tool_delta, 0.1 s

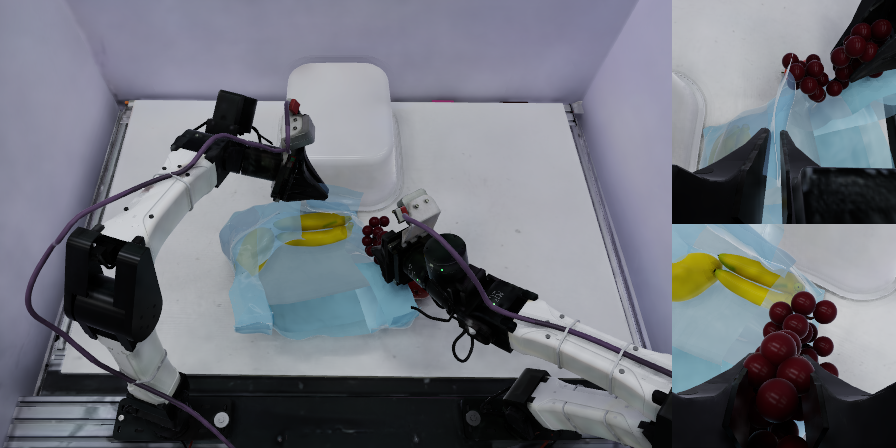R 79 780 422, -53 34 78, 84 9 53, 33. L -29 735 507, 94 33 -3, 3 -17 -99, 6. Camera 974, -1 86 51, 100 1 0

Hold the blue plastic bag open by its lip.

R508497494506504499467 L512510501494504500494
